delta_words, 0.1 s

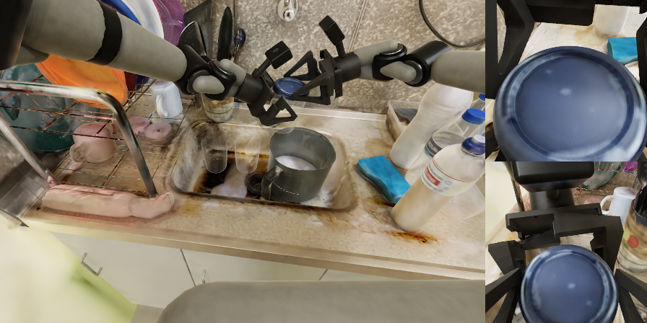R 115 261 492, -94 33 -6, -7 -1 100, 82. L 103 310 490, 83 51 24, 25 4 -97, 89. Base. Camera 462, 1 72 70, 100 -1 0

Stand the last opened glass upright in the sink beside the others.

R close 14 L left 1 up 1 away 1 tipaway 0 open 1 B500500500
